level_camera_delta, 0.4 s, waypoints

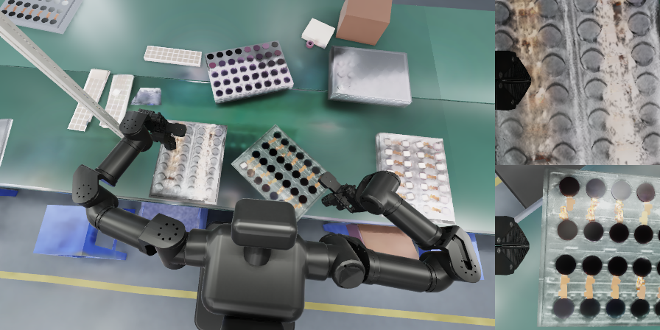R 356 1060 181, -11 99 10, 69 0 72, 0. L -345 1075 440, 3 100 0, -22 0 -97, 0. Camera 1177, 1 95 31, 100 -1 0

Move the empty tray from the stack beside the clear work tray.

R499499501500500500500 L410501483499485500500
